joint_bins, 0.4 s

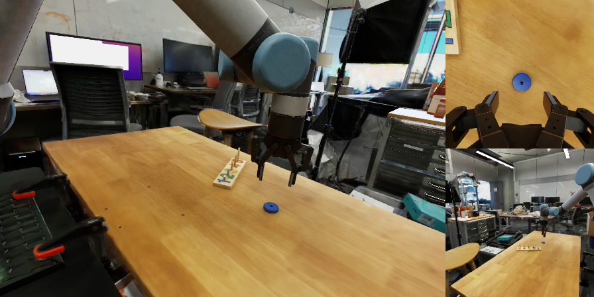R joints -213 -61 99 -128 -90 -64, 588 -221 90, 0 1 -100, 52 -86 -1, 60. Camera 124 -504 330, 66 67 -33, 73 -68 9

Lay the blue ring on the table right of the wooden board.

128 128 128 128 128 128 181
